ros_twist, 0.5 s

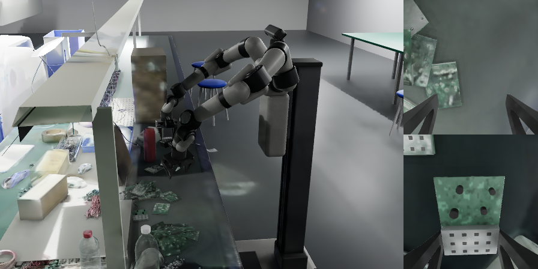R 453 -270 60, 1 12 -99, 99 17 3, 54. L 424 232 96, 5 -31 -95, -87 -47 11, 72. Camera 492 1795 828, -10 -93 -34, -99 11 0

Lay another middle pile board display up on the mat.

right_twist: {linear: {x: 0.007, y: -0.029, z: -0.062}, angular: {x: -0.15, y: -0.02, z: 0.02}}
right_gripper: {position: 0.044}
left_twist: {linear: {x: 0.011, y: 0.066, z: -0.036}, angular: {x: 0.49, y: 0.15, z: 0.15}}
left_gripper: {position: 0.073}
